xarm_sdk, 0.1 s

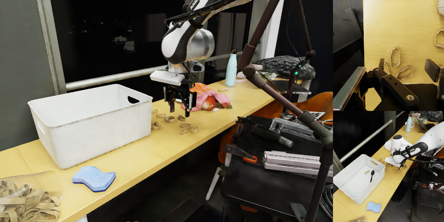R 565 57 91, -2 1 -100, 97 -23 -2, 72. Camera 231 794 430, 44 -82 -38, -88 -47 0
arm.set_servo_cartesian([565.5, 57.0, 90.9, -179.1, -0.2, 76.6])
arm.set_gripper_position(694)

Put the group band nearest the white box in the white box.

arm.set_servo_cartesian([547.7, 51.2, 38.3, -180.1, 0.0, 82.3])
